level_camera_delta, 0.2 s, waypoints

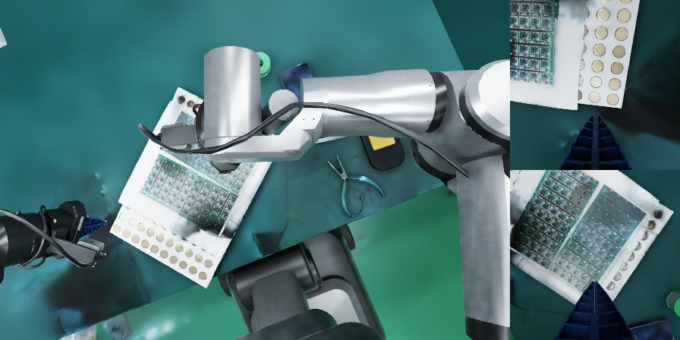R -113 600 57, -24 97 -5, -11 3 99, 0. L -422 657 -121, 27 96 -1, -35 8 -93, 0. Camera 741, -8 100 1, 100 8 0

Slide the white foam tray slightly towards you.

R500500500 L485519512503509501500
